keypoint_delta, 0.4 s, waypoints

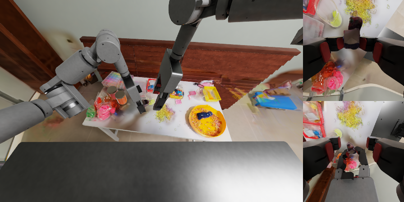R 30 505 361, -22 98 0, 1 1 -100, 106. L -76 599 365, 17 99 -1, 35 -6 -93, 35. Base. Head 0 55. Camera 738, 0 82 57, 100 0 0

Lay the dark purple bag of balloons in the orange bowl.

R500501500501499499501499499 L522503509490501507528494494 B500500500 E500499
